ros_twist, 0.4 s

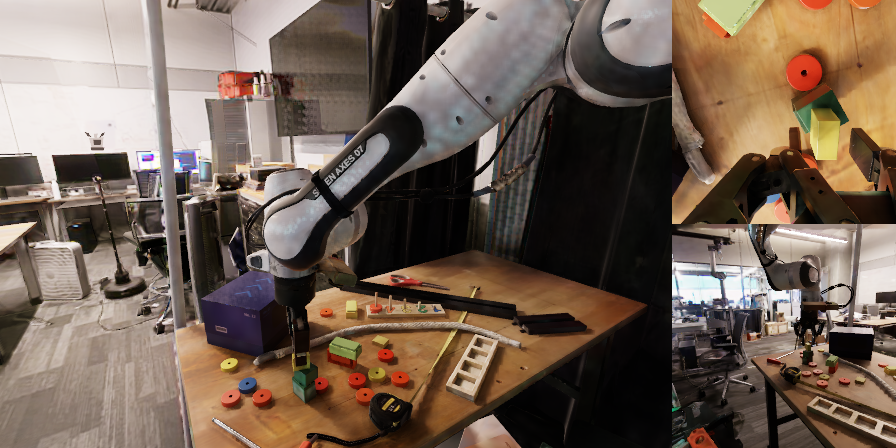R 590 157 93, -2 0 -100, -87 49 2, 37. Camera 132 481 487, 71 -66 -25, -69 -72 -3

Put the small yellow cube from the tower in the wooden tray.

twist: {linear: {x: 0.001, y: 0.000, z: 0.000}, angular: {x: 0.00, y: 0.00, z: 0.00}}
gripper: {position: 0.038}
